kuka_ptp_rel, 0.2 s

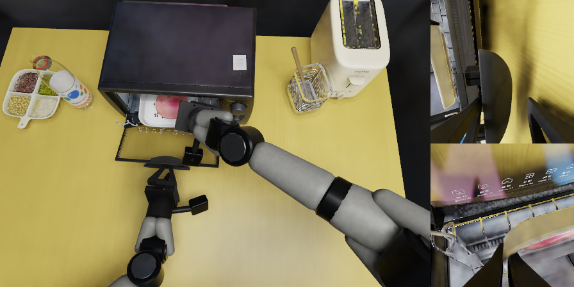R joints -40 8 -66 -72 -83 -9 -45, 536 91 95, 55 21 -81, 7 95 30, 4. L joints 18 50 -38 -120 -60 40 4, 394 159 41, 90 -4 -43, -43 1 -91, 45. Camera 278 27 703, 28 2 -96, 2 -100 -1

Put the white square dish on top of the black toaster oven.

R: PTP_REL {A1 -0.52, A2 1.94, A3 -0.66, A4 -4.10, A5 1.31, A6 0.63, A7 -2.08}
R: GRIP(0.0)
L: GRIP(44.7)
